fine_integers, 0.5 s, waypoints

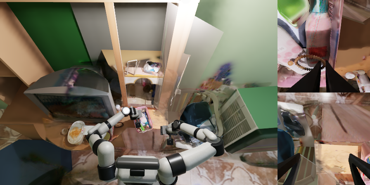R 324 -216 119, 15 1 -99, -1 100 1, 79. L 463 49 77, 17 5 -98, -26 96 0, 7. Camera -108 -20 1325, 56 4 -83, 4 -100 -1
32405,-21603,11894,-206,29910,110,7899,46261,4941,7696,-3938,29419,408,743

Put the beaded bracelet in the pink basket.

32382,-21581,11882,-208,29905,118,8005,46695,4941,7819,-3940,29267,335,2243
